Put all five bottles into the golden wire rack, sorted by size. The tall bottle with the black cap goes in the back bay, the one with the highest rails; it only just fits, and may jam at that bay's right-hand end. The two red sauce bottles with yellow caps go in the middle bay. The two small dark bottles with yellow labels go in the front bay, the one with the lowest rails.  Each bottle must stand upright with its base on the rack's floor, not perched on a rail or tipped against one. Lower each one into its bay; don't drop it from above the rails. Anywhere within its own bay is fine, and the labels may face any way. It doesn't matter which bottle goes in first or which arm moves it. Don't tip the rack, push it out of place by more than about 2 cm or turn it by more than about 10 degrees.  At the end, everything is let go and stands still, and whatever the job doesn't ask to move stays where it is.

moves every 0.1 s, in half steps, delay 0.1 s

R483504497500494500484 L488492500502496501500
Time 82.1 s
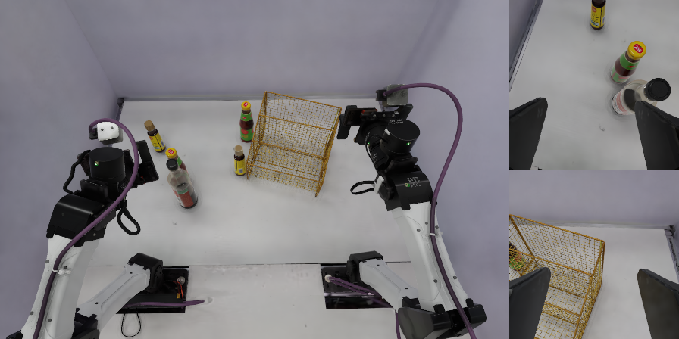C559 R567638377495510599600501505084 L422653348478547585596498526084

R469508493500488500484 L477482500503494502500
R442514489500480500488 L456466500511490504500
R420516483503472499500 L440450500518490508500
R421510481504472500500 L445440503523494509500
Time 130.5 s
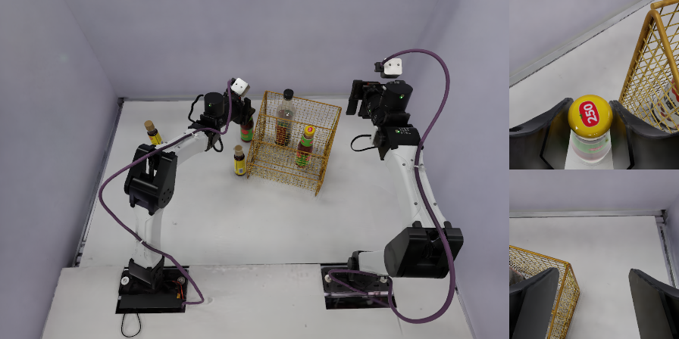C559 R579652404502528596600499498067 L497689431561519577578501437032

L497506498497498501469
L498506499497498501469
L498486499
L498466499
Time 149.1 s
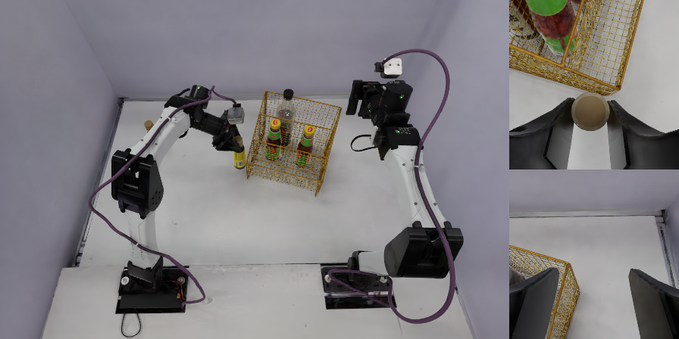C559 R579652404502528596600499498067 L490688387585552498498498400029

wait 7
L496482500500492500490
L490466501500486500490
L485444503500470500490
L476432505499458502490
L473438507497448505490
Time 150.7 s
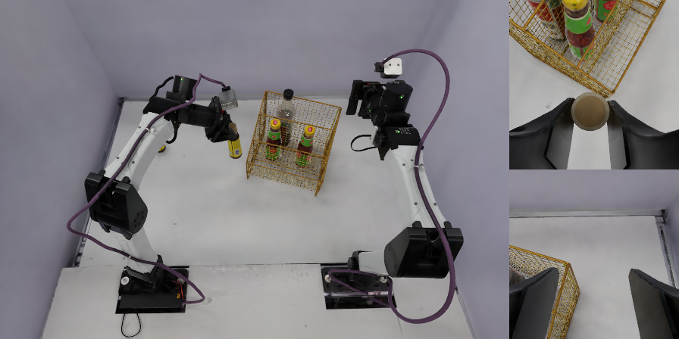C559 R579652404502528596600499498067 L487668386584550523526500403028

L484466528494434506490
L489460531497434505490
L492458530500432504490
L506458529501432503490
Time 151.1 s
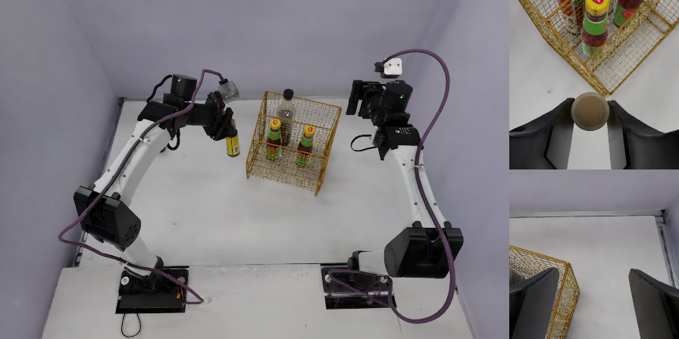C559 R579652404502528596600499498067 L487662385574553542551497414028

L519452532505432503490
L536456533508430502490
L547464534509428501490
L555488537507424500490
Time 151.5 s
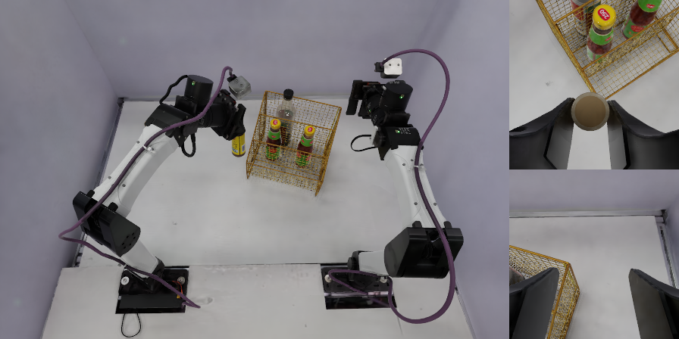C559 R579652404502528596600499498067 L494656382562555557568499427028

L560508544506422501490
L564528554505422503490
L566536557507424504490
L545532554508434502490
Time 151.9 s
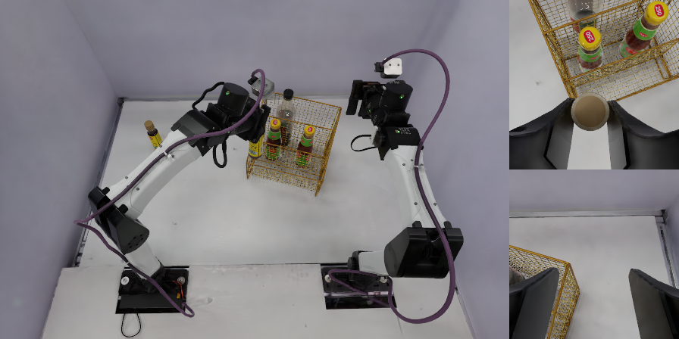C559 R579652404502528596600499498068 L508658382546556569583500444028

L532528549509442501490
L522524545511448502490
L511526541511458502490
L505536540511466502490
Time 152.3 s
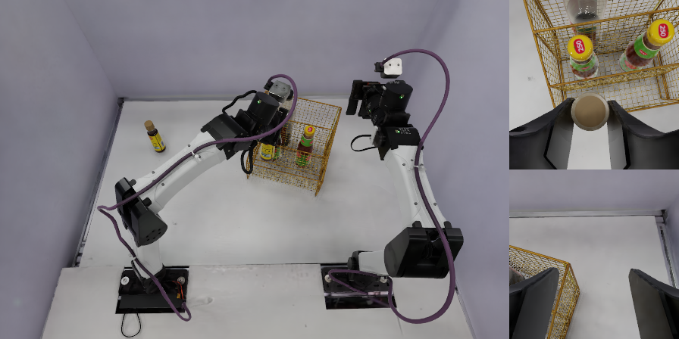C559 R579652404502528596600499498068 L515662383534556575591500458028

L494550534511474502490
L490558536510476503490
L490572533510478503490
L491564532514480499490
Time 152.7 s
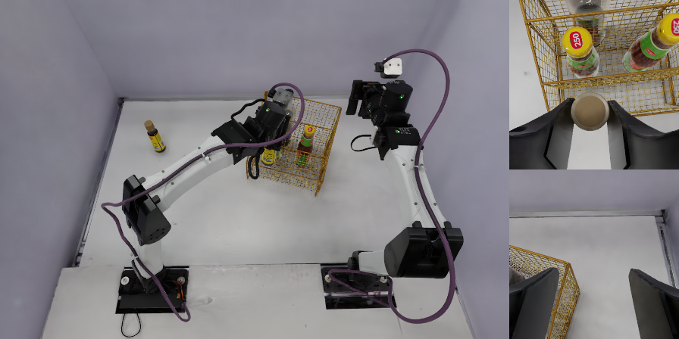C559 R579652404502528596600499498068 L515670384531558575592502461028

L492564530516482496490
L489572523512484500490
L490562522511484502490
L491538523513484498490
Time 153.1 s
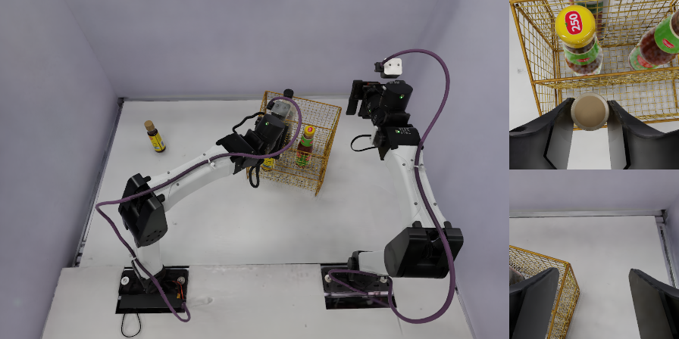C559 R579652404502528596600499498068 L514681384530558576593502462028

L493520524514484496490
L493514524514484496490
L493510524514484496490
L493510524514484496490
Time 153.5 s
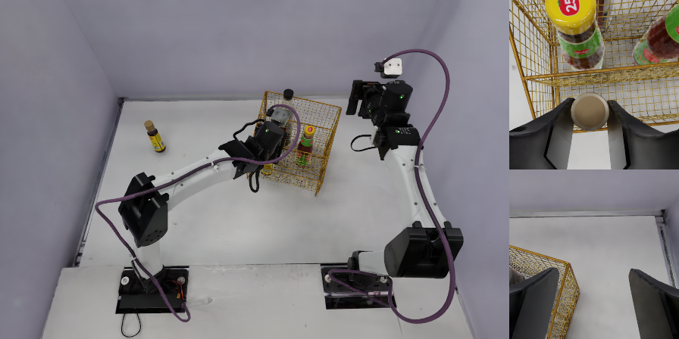C559 R579652404502528596600499498068 L514687384530558576593502462028

L491512523513484498490
L491512523513484498490
L491512523513484498490
L491510523513484498490
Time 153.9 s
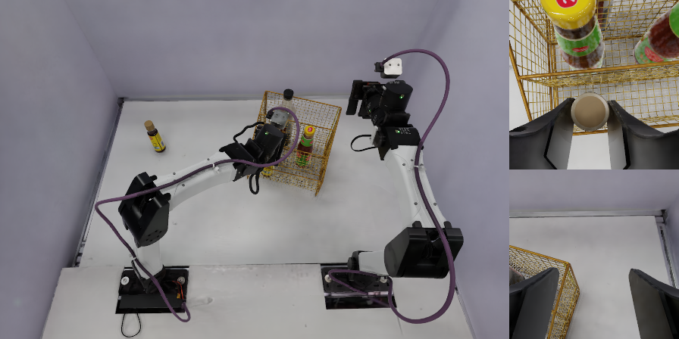C559 R579652404502528596600499498068 L514689384530557576593502463028

L490506522513484498490
L491500523513484498490
L491498523513484498490
L490496522513484498490
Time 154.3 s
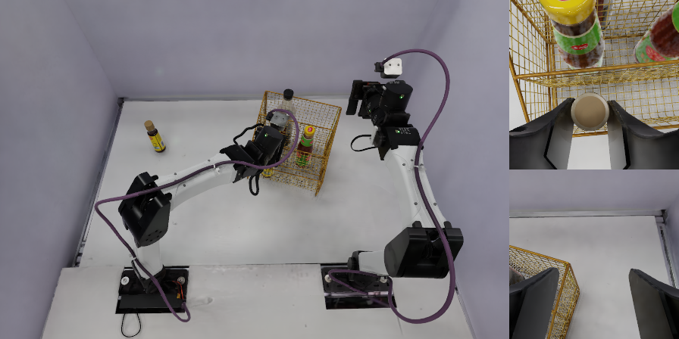C559 R579652404502528596600499498068 L515691384530557576593501463028

L490498522512484500490
L489498519511486502490
L488498516509488501490
L490500513508490502490
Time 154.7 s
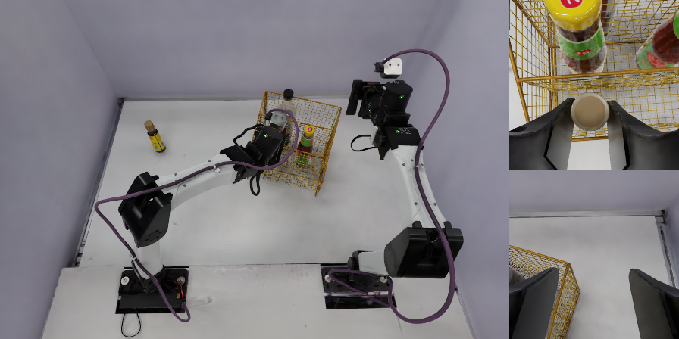C559 R579652404502528596600499498068 L514690386529554579594501465028

L490506508502492504490
L495504504
L498504503
L499504502
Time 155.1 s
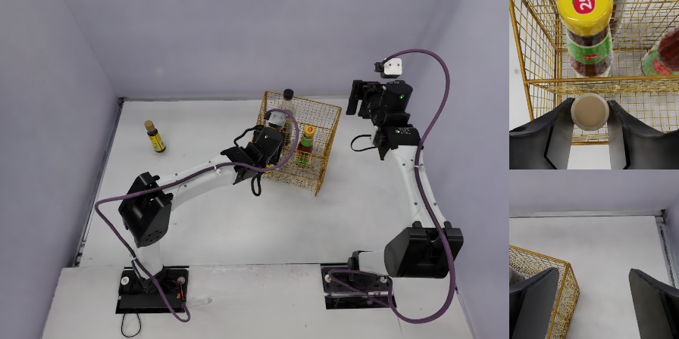C559 R579652404502528596600499498068 L513690387525552581595502469028

L499504502
L499504502
L502504501
hold
